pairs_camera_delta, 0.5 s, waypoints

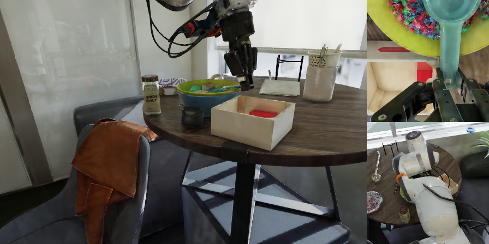R 159 -92 559, 23 95 21, 63 -31 71, 21. Camera 215, -5 -93 -37

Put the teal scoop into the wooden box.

position x=-1 y=-61 z=-23 rotation rx=+0.0 ry=-0.1 rz=+0.1 grip=-21
